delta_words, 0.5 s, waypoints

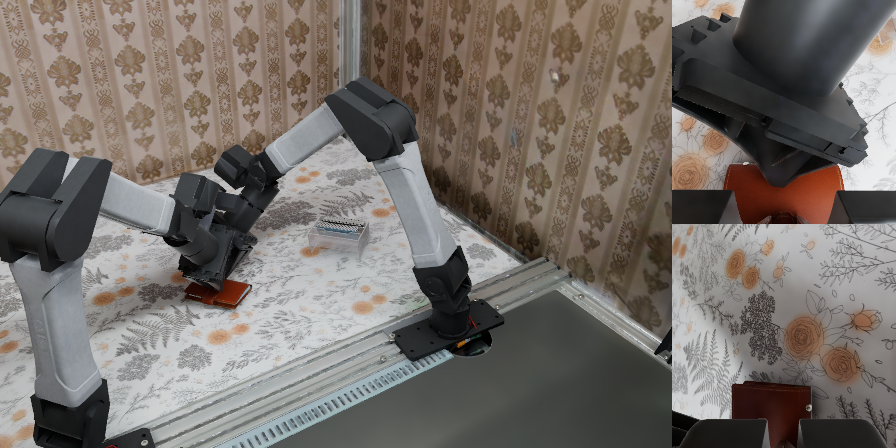R -210 736 940, -61 71 -35, 23 59 78, 0. L -221 729 902, 18 79 59, 95 1 -31, 18. Camera 762, 0 55 84, 100 0 0

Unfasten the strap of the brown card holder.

R right 8 down 10 near 6 tipright 2 L left 1 up 13 near 5 tipnear 1 close 4
